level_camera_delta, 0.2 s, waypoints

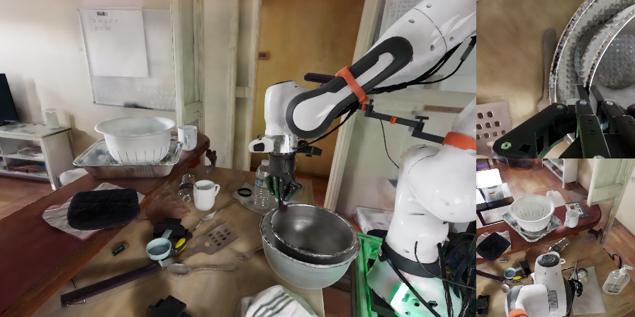R 146 393 607, 10 99 -14, 58 -17 -80, 9. Camera 548, 2 38 93, 100 -4 0

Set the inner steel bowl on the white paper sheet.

R499447509499499498491
